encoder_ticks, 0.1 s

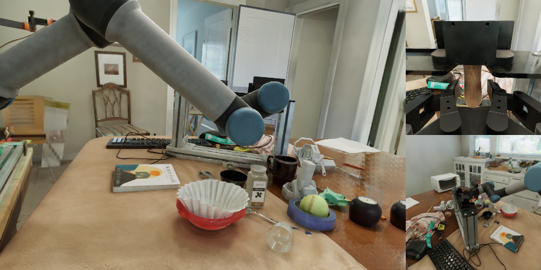R joints -192 -31 67 -155 -14 -59, 858 201 221, 32 92 -21, 94 -33 -1, 42. Camera 478 -619 312, 21 95 -22, 98 -20 8
-135,1696,2808,280,1887,1378,42

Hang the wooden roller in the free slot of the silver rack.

-136,1694,2809,291,1887,1374,42
